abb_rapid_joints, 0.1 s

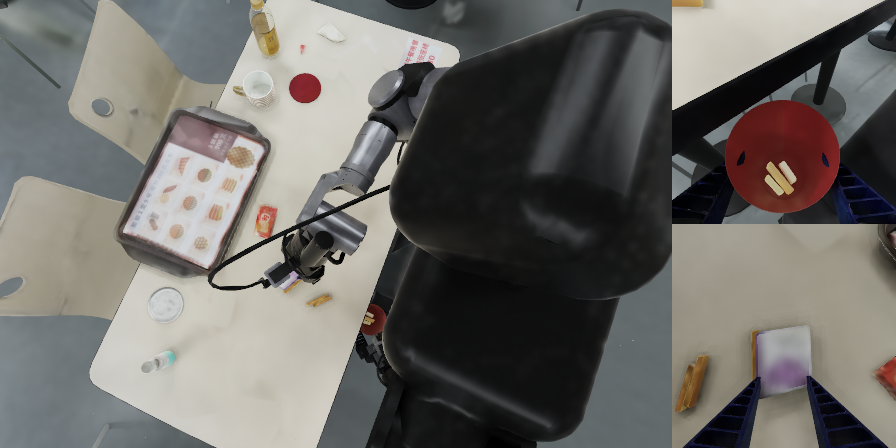R joints -48 -18 71 -100 -28 67 -64, 274 111 33, 23 43 -87, 88 -47 0, 47. L joints 5 43 -94 -69 -111 59 -51, 36 149 -85, 65 -55 -52, -64 -77 0, 78. Camera 161 97 928, 7 -15 -99, -92 -40 0
T_ROB_R: MoveAbsJ [-47.9,-18.5,71.4,-100.4,-28.3,67.4,-63.7], vmax, fine, tool0;
T_ROB_R: g_MoveTo 46.6;
T_ROB_L: MoveAbsJ [5.4,42.5,-94.2,-69.1,-110.9,58.7,-51.4], vmax, fine, tool0;
T_ROB_L: g_MoveTo 77.7;

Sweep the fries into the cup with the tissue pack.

T_ROB_R: MoveAbsJ [-50.8,-18.4,73.1,-98.7,-34.1,64.6,-71.8], vmax, fine, tool0;
T_ROB_R: g_MoveTo 36.0;
T_ROB_L: g_MoveTo 75.6;
